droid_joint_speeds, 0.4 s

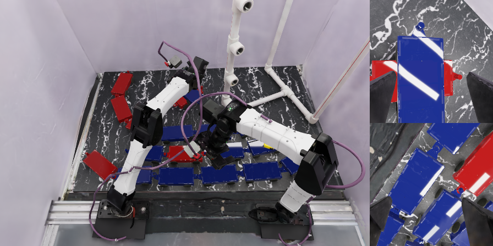R joints 50 95 84 -73 -31 -77, 160 -28 167, -33 40 -85, 78 63 -1, 91. L joints -31 142 133 -43 -42 -64, 567 80 125, 73 35 -59, 61 -73 31, 92. Camera -175 15 939, 53 6 -84, 4 -100 -5

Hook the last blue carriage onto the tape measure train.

[0.00, 0.00, 0.00, 0.00, 0.00, 0.00, 0.00, 0.00, 0.09, 0.02, -0.01, 0.00, 0.00, 0.00]
